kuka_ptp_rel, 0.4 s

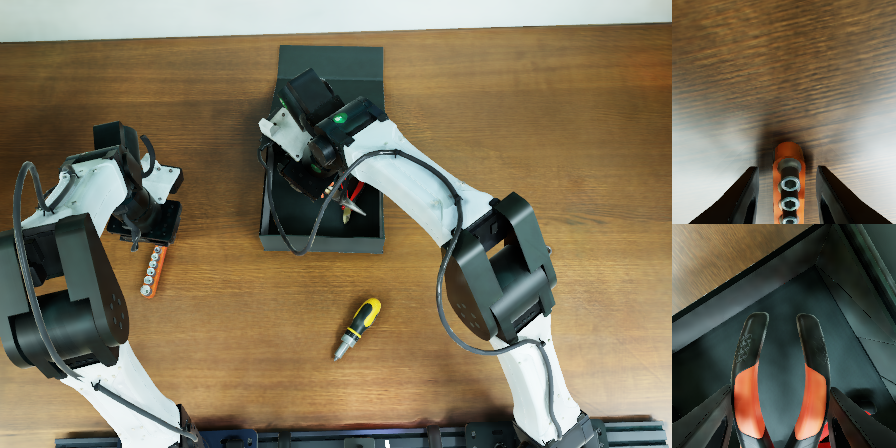R joints 36 131 111 -50 -7 -16, 420 73 84, 21 29 -93, 80 -60 -1, 50. L joints 11 115 72 -47 0 22, 345 321 18, 0 -1 -100, -19 -98 1, 34. Camera 28 29 896, 35 0 -94, -3 -100 -1

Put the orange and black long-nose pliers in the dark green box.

R: PTP_REL {A1 -0.15, A2 1.32, A3 -4.35, A4 5.44, A5 0.11, A6 -0.07}
R: GRIP(8.9)
L: PTP_REL {A1 0.04, A2 0.02, A3 0.00, A4 -0.05, A5 -0.11, A6 0.00}
L: GRIP(34.4)
